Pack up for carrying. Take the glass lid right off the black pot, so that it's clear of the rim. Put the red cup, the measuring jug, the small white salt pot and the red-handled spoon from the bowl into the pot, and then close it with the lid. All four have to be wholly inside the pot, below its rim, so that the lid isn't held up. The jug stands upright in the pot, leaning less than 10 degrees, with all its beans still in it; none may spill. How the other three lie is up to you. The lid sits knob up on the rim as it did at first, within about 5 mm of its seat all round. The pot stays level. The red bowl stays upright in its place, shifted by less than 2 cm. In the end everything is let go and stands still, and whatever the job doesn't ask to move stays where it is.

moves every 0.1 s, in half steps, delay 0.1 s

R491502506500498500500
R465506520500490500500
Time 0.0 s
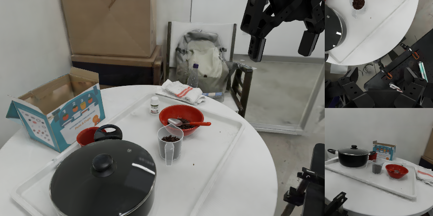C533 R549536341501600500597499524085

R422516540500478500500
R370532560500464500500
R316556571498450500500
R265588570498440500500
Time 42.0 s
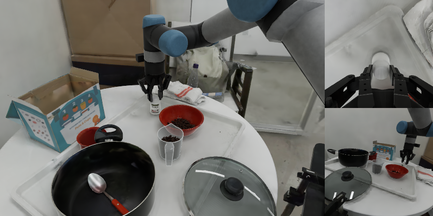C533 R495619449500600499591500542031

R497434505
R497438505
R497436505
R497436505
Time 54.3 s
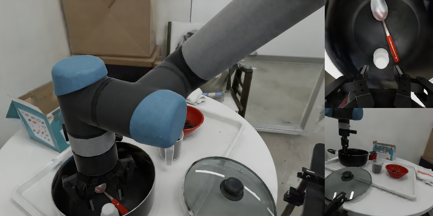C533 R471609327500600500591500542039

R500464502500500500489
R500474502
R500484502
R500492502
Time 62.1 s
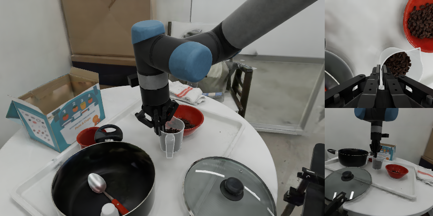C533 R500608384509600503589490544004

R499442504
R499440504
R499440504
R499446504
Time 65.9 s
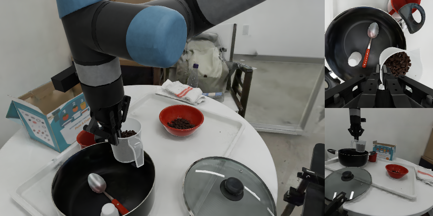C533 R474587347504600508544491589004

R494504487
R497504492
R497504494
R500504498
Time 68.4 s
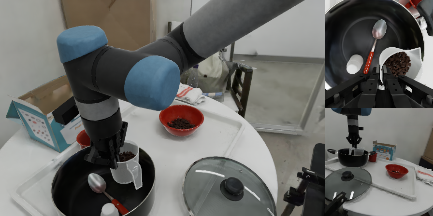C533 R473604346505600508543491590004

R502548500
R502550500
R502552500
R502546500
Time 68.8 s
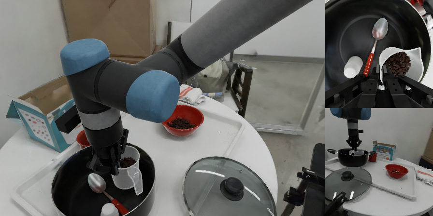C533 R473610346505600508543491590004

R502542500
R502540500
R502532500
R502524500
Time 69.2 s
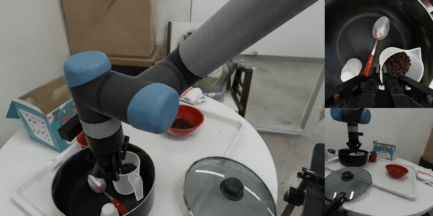C533 R473615346505600508543491590004

R502516500
R502510500
R502506500500500500519
R502504500500500500519
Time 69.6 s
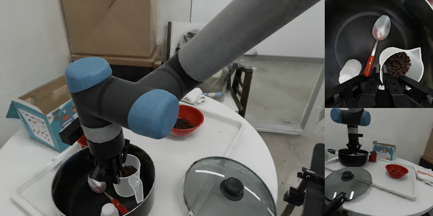C533 R473616346505600508543491590004

R502502500500500500519
R500500500500500500519
R500500500500500500513
hold
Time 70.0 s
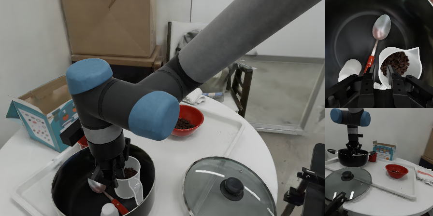C533 R473617346505600508543491590023

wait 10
R500494500
R500488500
R498476498
R498464498
R495454497
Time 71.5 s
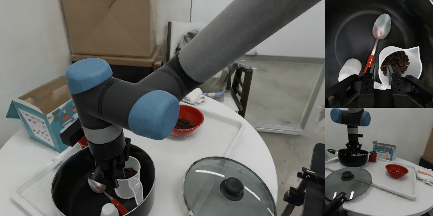C533 R474615345505600508543491590023

R495454497
R495450497
R495448497
R496444499
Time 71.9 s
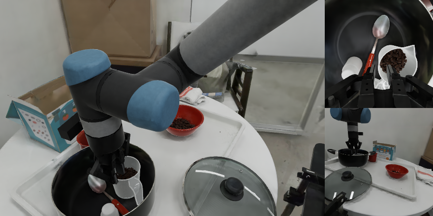C533 R474611345505600508543491590023

R496442499
R496452499
R496464499
R496474499
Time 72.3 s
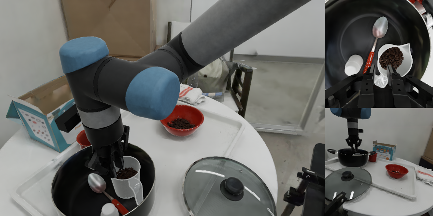C533 R474606345505600508543491590023

R496482499
R496488499
R498492498
R498498498
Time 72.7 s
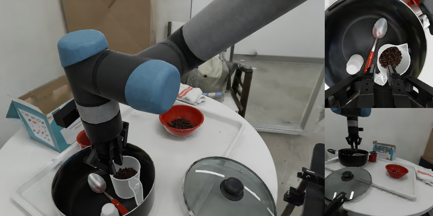C533 R473604345505600508543491590023

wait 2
R500504500
R500504500
R500504500
R500504500
R502504500
R502504500
R502504500
R494504511
R473502541496496501500
R444498585494494501500
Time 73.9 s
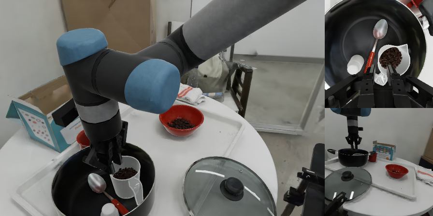C533 R472604347504600508542491590023

R417494637490488502500
R398494683489486504500
R393494718487482504500
R400496735485482507500
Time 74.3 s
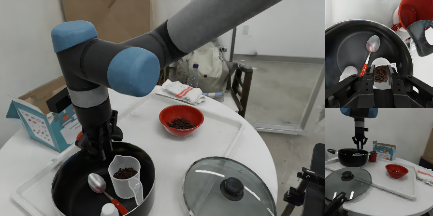C533 R462603362503600505538495592023

R417498732485482507500
R437500706487484506500
R460502662491488506500
R477502608494492503500
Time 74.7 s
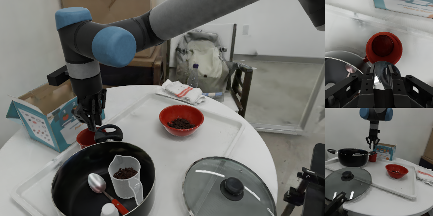C533 R452603388500600499531501595023

R489502565496496503500
R496500535
R499500518
R502500510
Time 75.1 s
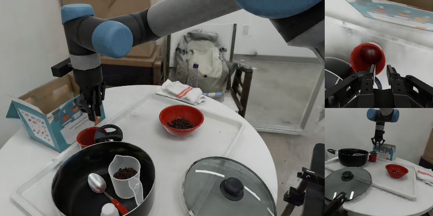C533 R450603396499600498529502596023

R501500508
R503500506
hold
hold
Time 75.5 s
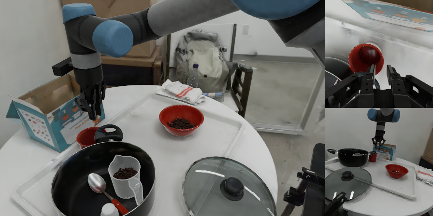C533 R450603397499600498529502596023

hold
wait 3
R498512498500496500500
R498524498
R496536499500492500500
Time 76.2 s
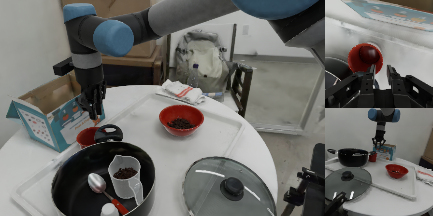C533 R450604397499600498529503596023

R496544499500490500500
R494548499500490498500
R496538499500492498500
R496540499
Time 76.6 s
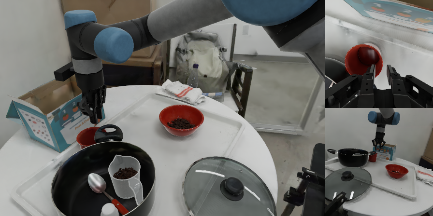C533 R450609397500600497525503597023

R495540497
R495544497
R495538497
R497538496
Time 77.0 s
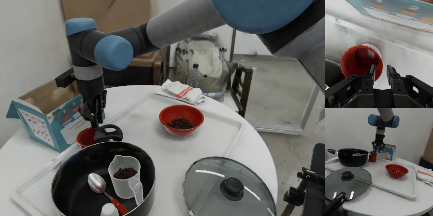C533 R450613397500600497525503597023

R497536496
R499530494
R499524494
R499516494
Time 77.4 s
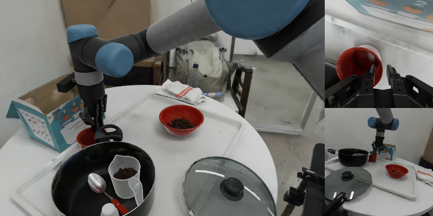C533 R450617397500600497524503597023

R499512494
R499508496
R497506496
R497504496500498500477
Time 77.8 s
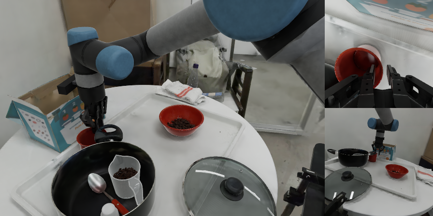C533 R450618397500600497524503597023

R497502496500500500477
R500500498500500500477
hold
R500500500500500500486
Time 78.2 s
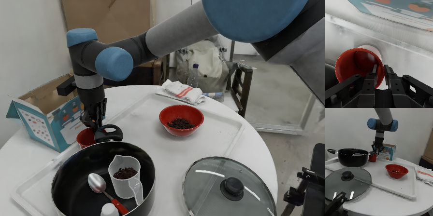C533 R450618397500600497524503597005

R500498500500500500495
R500498500500500500495
R500498500500500500495
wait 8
R500496500506500499495
R500494502512500498495
R503494506510498498495
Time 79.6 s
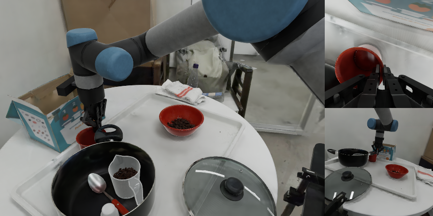C533 R450618397500600498524502597005

R504494509508496499495
R510496521506488499495
R514496532504484499495
R519496539502478500495
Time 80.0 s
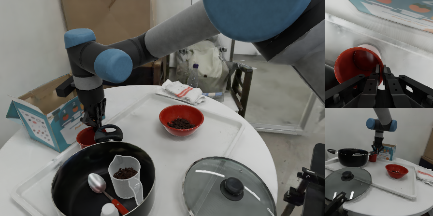C533 R450618398501600501520498598005

R517496538502482500495
R520498541502480502495
R520498543502480502495
R523500547500478502495
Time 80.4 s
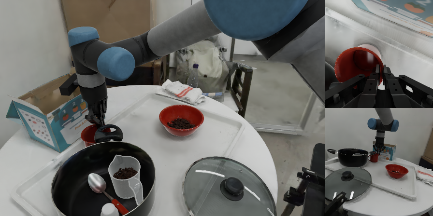C533 R452618401501600502512498599005

R523500549500476500495
R523500551500476500495
R523500551500474500495
R523502551500474500495
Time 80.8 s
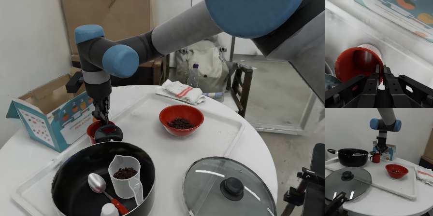C533 R455618407500600502501498600005

R523502549500476500495
R523502549500476500495
R523502551500474500495
R523502551500474500495
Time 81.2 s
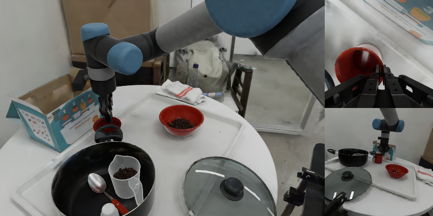C533 R457618411501600502491498600005

R523494547494480501495
R521488541490486500495
R518478531490494500495
R515468526492498499495
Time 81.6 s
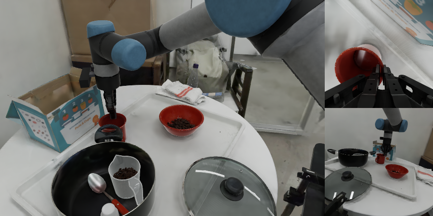C533 R459617416501600500483500599005

R509470519
R507466515
R504458511
R502450510
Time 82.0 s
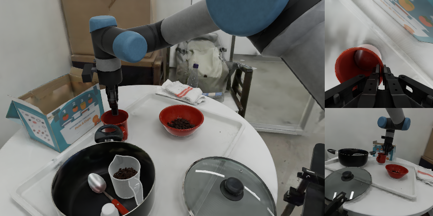C533 R461614417502600497483503598005

R500444510
R500440510
R500438510
R500436510
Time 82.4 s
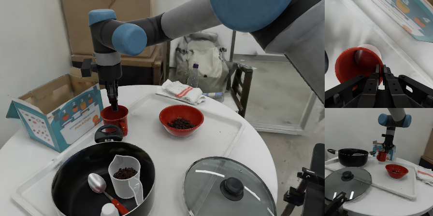C533 R461609417502600497483504598005

R499436508
R499436508
R499436508
R499436508
